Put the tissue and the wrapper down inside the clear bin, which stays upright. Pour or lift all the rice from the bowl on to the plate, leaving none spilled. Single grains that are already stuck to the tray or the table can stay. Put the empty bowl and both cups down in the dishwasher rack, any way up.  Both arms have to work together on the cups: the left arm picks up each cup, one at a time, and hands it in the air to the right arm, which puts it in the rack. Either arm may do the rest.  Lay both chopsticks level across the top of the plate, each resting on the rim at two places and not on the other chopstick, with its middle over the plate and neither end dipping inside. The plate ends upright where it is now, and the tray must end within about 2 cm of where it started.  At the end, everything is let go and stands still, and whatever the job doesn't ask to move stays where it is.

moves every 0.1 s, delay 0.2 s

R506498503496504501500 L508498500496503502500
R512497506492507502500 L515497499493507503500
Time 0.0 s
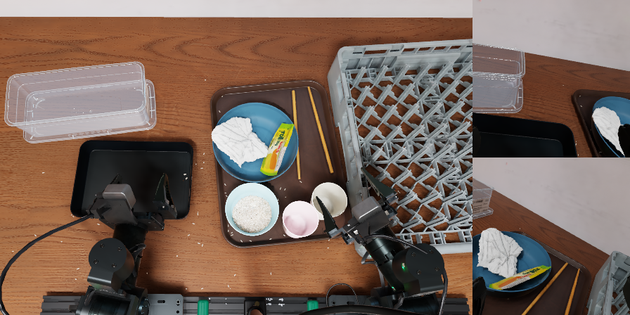C571 R543682298451506587581468549092 L450685302508515599597478496091

R524491512485515504500 L531492498486513506500
R535479516481521506500 L543479498484518508500
R546474520478527507500 L557477496481522510500
R552477522476531508500 L562481494481522511500
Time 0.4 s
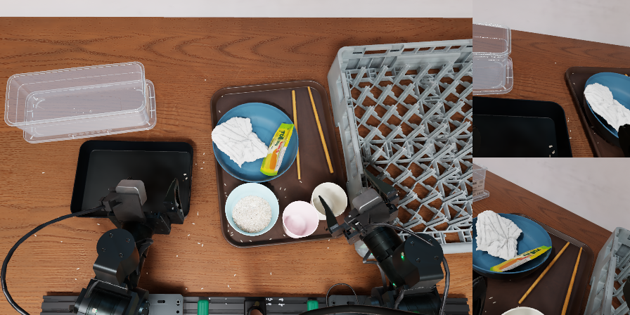C571 R547686299457521588585476547092 L458689301517531593597481488091

R556481522476533508500 L568487489483521512500
R559484522476534508500 L570490486485518511500
R561485521477534507500 L571492484487516511500
R560486521478534506500 L570493484488515511500
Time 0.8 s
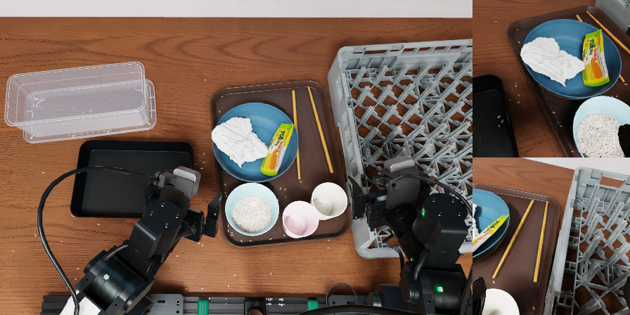C571 R563685305484551585597494522092 L481689296537560572592489462091

R557485521480533505500 L573493483488516511500
R555485520482532503500 L575494482487517511500
R544486517488526502500 L570498484488518511500
R533483514494520500500 L564504485488520511500
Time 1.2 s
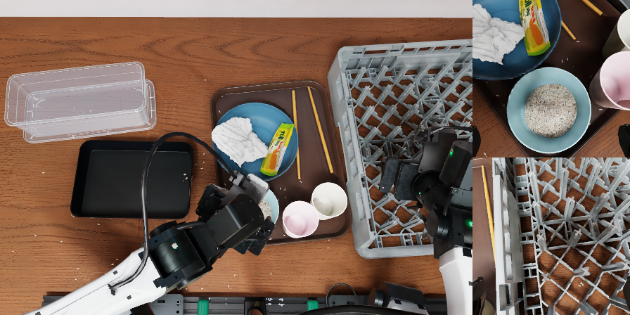C571 R581687310505577563599502489092 L504693288536580548582497443091

R520484509499512499500 L545514490488520512500
R513485508502508499500 L532520494489520512500
R509486506504505499500 L520517497493517508500
R507486506504504499500 L515511498495514504500
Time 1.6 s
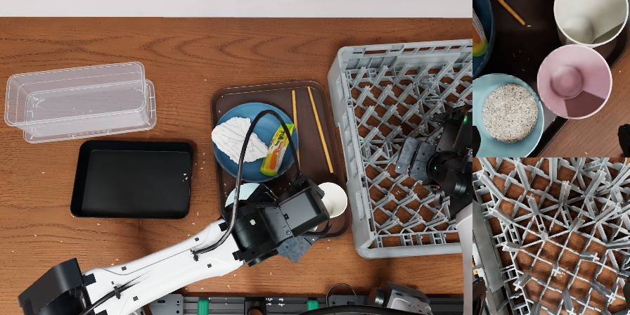C571 R589687312514585551596501472092 L520698283528592529571501429091

R507486506504503499500 L511501501498509501500
R506486506504503499500 L510495503499506499500
R506486506504502499500 L509492505500503498500
R506486506504502499500 L508492505500502497500
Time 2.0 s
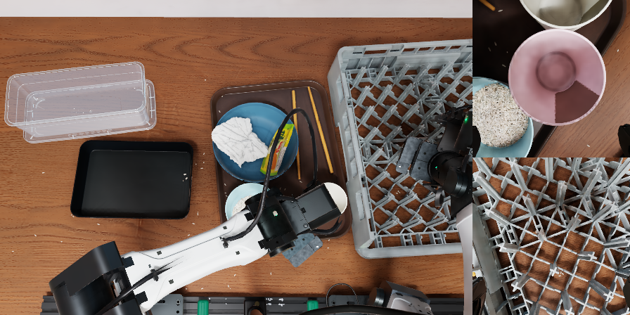C571 R589687312515585551595501470092 L522704281523595520561502421091

R505486506504502499500 L507493506
R505486507504502499500 L507494506
R505486507504502499500 L507493505
R505486507504502499500 L507493505
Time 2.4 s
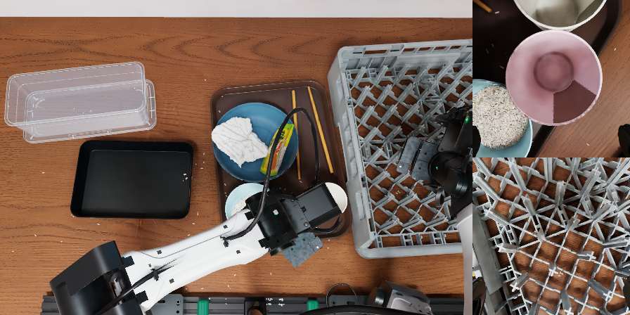C571 R590687312515585551595501470092 L523704281523595519560501420091

R505486507504502499500 L507493505
R505486507504502499500 L507493505
R504489505503502499500 L507493505
R503494502 L507494505
R502497501 L505497504
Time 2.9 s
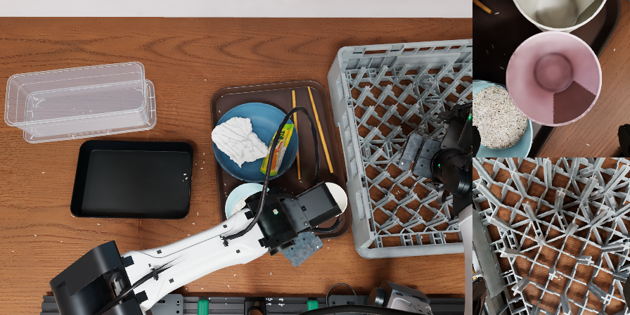C571 R590685313516584553595501469092 L523704282524595518559501420091

R501498501 L502499502
R501498501 L502500501
R501498501 L502500501
R501498501 L502500501
